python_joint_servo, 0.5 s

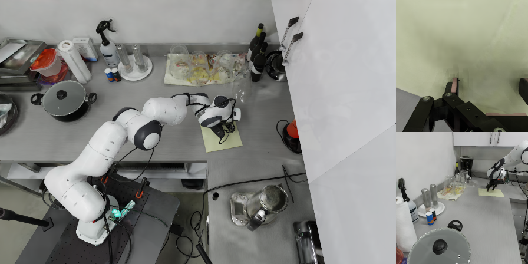R joints -17 64 -19 -73 27 146 -16, 672 -405 7, 18 -11 -98, 49 87 -1, 75. Camera -43 -504 1328, 42 16 -89, 35 -93 0
arm.servo_j([-0.293, 1.121, -0.338, -1.272, 0.480, 2.552, -0.272])
arm.gripper.move(0.075)

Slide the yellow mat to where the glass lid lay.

arm.servo_j([-0.190, 0.975, -0.305, -1.603, 0.524, 2.747, -0.285])
